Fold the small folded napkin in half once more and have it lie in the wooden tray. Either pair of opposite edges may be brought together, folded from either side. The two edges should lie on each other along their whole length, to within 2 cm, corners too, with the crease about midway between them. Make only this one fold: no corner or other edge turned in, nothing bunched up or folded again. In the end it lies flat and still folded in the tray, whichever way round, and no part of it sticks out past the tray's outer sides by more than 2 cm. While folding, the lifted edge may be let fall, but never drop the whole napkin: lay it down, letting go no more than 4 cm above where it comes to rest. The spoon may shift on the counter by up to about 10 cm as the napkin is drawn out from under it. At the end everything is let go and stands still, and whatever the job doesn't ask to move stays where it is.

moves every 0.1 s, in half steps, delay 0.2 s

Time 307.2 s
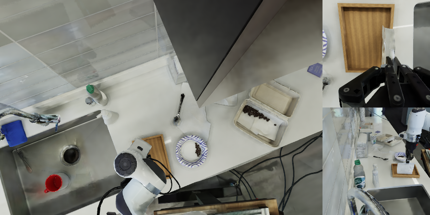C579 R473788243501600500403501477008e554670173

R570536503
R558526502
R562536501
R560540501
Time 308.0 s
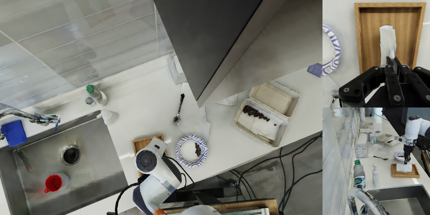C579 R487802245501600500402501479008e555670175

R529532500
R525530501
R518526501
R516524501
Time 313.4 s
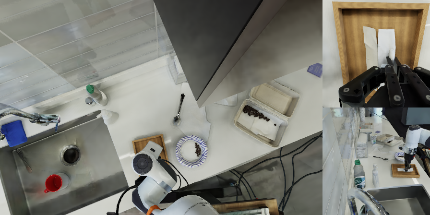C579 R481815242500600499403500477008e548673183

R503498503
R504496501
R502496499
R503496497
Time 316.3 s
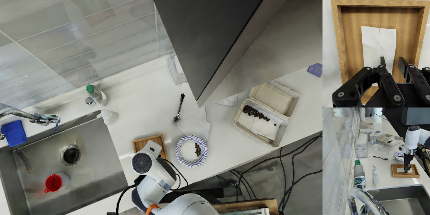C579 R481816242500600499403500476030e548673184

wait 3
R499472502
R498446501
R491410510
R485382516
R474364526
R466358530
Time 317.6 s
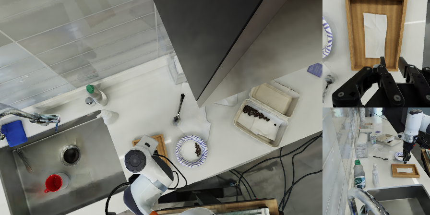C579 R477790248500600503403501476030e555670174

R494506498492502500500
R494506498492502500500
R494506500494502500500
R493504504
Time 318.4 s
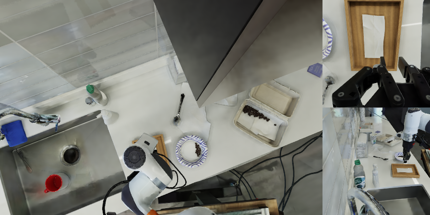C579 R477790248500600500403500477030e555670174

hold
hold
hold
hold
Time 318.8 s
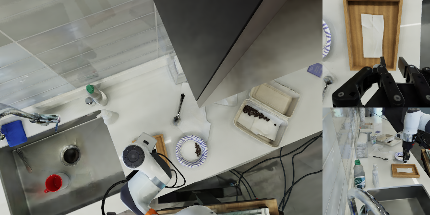C579 R476790248500600499403500477030e554670175

hold
hold
hold
hold
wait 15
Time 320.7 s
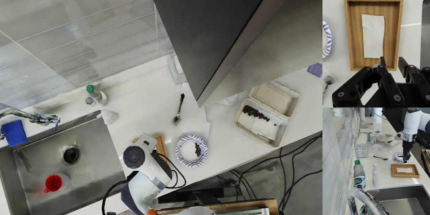C579 R477789248500600499403500477030e554670174

done
